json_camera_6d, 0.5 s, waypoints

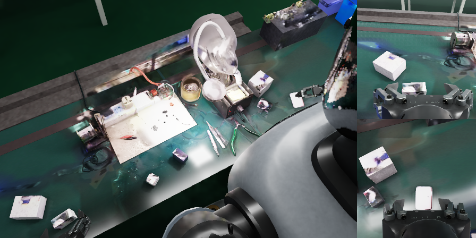R 463 -91 951, -15 6 99, 97 -17 15, 70. L -322 280 729, -41 -25 88, 84 -48 26, 94. Camera 861, 0 -49 -87
{"right": {"position": [0.463, -0.091, 0.951], "rotation": [-0.181, -0.983, 0.034, 0.973, -0.174, 0.154], "gripper": 0.070}, "left": {"position": [-0.322, 0.280, 0.729], "rotation": [-0.354, -0.842, -0.408, 0.839, -0.478, 0.259], "gripper": 0.094}}

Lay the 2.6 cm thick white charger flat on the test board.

{"right": {"position": [0.467, -0.084, 0.976], "rotation": [-0.156, -0.985, 0.071, 0.985, -0.150, 0.088], "gripper": 0.069}, "left": {"position": [-0.334, 0.314, 0.725], "rotation": [-0.409, -0.851, -0.331, 0.815, -0.503, 0.287], "gripper": 0.094}}
